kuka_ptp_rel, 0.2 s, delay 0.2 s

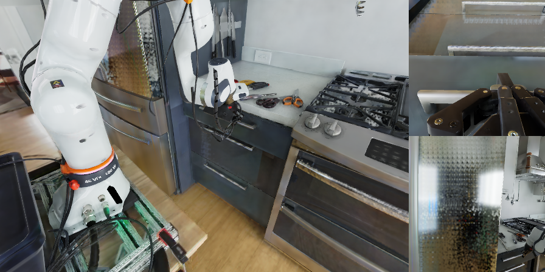R joints -9 31 4 -132 -18 186 6, 601 -13 -86, 37 2 -93, -9 100 -1, 0. Camera -57 -517 426, 55 60 -58, 73 -69 -2

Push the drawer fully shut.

PTP_REL {A1 -0.21, A2 0.57, A3 0.37, A4 1.39, A5 0.00, A6 -0.91, A7 -0.02}
GRIP(0.4)
